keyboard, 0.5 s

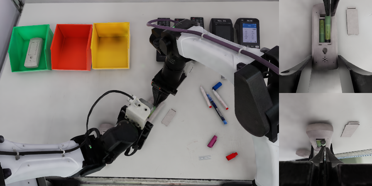R 35 654 270, -17 95 -25, 82 0 -58, 2. L -26 684 202, 49 57 67, 80 1 -59, 49. Camera 703, -3 91 42, 100 4 0

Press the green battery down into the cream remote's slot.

R> f1 L> x18
